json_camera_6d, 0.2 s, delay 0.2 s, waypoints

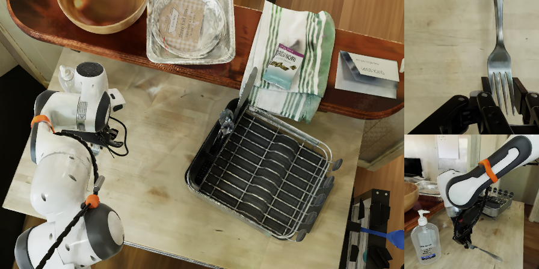R -328 28 1507, -12 58 81, -96 -27 5, 24. Camera 1518, 0 -28 -96
{"arm": {"position": [-0.328, 0.028, 1.507], "rotation": [-0.248, 0.771, -0.587, -0.961, -0.271, 0.050], "gripper": 0.024}}

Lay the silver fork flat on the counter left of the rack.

{"arm": {"position": [-0.346, 0.030, 1.536], "rotation": [-0.271, 0.769, -0.579, -0.958, -0.277, 0.080], "gripper": 0.000}}
